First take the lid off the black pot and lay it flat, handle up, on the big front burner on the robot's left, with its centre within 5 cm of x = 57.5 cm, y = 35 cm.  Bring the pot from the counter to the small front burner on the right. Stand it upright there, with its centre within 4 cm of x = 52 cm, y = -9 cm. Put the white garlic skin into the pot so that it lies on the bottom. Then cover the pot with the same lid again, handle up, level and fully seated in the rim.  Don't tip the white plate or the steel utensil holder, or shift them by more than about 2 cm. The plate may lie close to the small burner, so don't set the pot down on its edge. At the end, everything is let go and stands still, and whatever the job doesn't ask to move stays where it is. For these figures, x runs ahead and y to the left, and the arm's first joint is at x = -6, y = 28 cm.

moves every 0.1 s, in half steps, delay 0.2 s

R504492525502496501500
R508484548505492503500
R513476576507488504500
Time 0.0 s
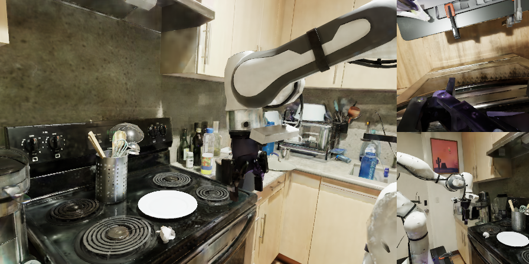C510 R536566387513599492422505438088e612471311

R518470596508486507500
R518466608508484507500
R514474586507486504500
R514474586507486504500
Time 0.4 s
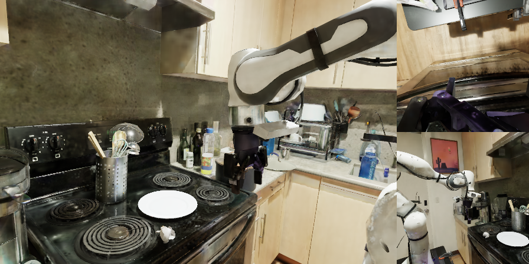C510 R538562396510599496425505434088e611470313

R513474589508484502500
R516470600510484503500
R515474584508486502500
R517474589507486504500
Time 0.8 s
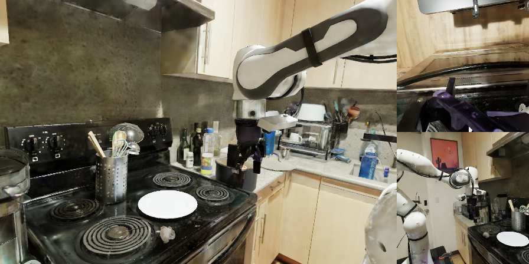C510 R539559407507600500430505429088e609469316

R517472594507484504500
R518470604509484505500
R516474587508488502500
R517476589508486502500
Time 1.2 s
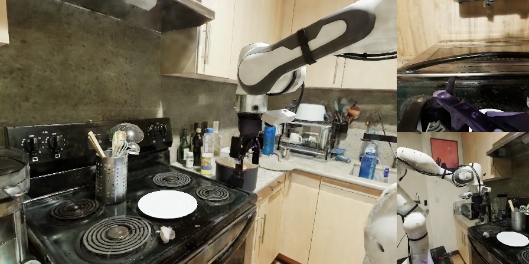C510 R541555419504600504434506425088e607468319

R517474594508484502500
R520470605510482503500
R518476588508486502500
R519476590509486500500
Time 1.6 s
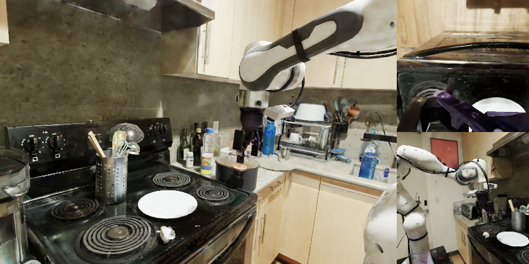C510 R544552431501600508439507421088e605467324

R517476594511484501500
R518472604511484501500
R516478587508486502500
R517478589507486499500
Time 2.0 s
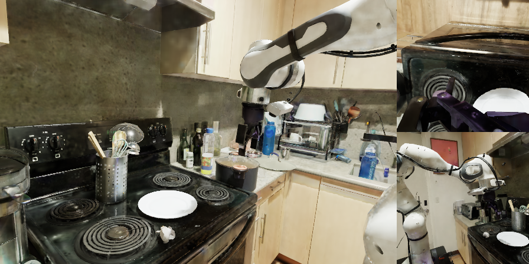C510 R545549441499599512443509418088e602466328

R515478593507484499500
R512474603507484499500
R507478586504486500500
R506478588504486500500
